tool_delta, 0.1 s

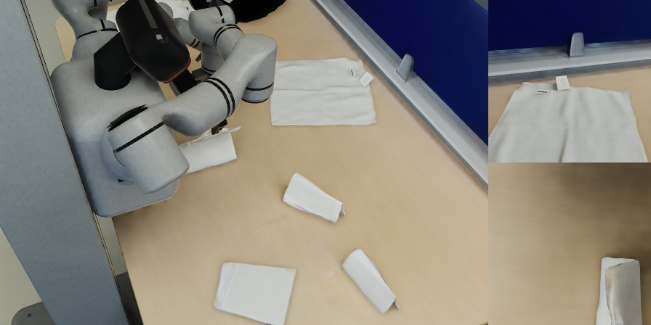R -73 925 957, -5 100 8, -50 -10 86, 9. L 43 939 1216, 82 56 10, 14 -2 -99, 64. Camera 1082, 0 74 67, 100 0 0

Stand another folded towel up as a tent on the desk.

R500507508498500500491
